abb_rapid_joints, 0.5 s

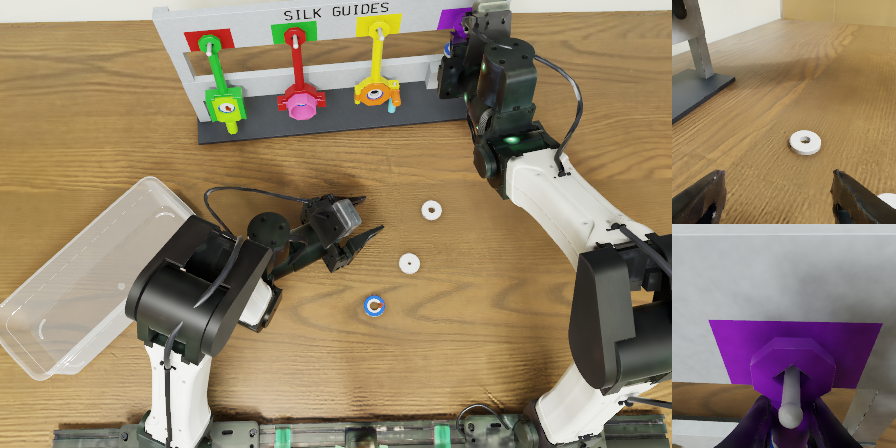R joints 11 106 70 18 5 1, 553 -156 219, 94 10 -32, 10 -99 -1, 18. L joints -26 120 30 81 36 8, 334 -19 78, 47 -87 -16, -88 -47 -2, 47. Camera 43 39 904, 32 -1 -95, -2 -100 0
T_ROB_R: MoveAbsJ [11.3,106.4,70.4,17.9,4.7,0.5], vmax, fine, tool0;
T_ROB_R: g_MoveTo 17.6;
T_ROB_L: MoveAbsJ [-25.9,120.5,29.8,80.5,35.6,7.8], vmax, fine, tool0;
T_ROB_L: g_MoveTo 47.0;

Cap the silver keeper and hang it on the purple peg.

T_ROB_R: MoveAbsJ [12.0,101.7,66.0,17.6,5.1,0.7], vmax, fine, tool0;
T_ROB_R: g_MoveTo 40.2;
T_ROB_L: MoveAbsJ [-49.2,82.4,32.1,3.8,5.1,4.3], vmax, fine, tool0;
T_ROB_L: g_MoveTo 57.6;
